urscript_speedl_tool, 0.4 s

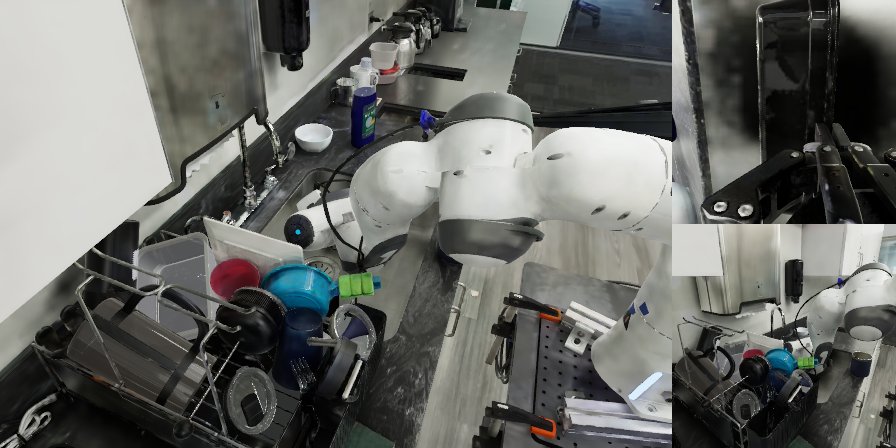R 35 762 926, 31 56 77, -21 83 -52, 5. Camera 705, 0 63 77, 100 0 0

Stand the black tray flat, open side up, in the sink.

speedl(in_tool([0.018, -0.082, -0.066, -0.65, 0.01, -0.01]), a=5)
rq_move(255)
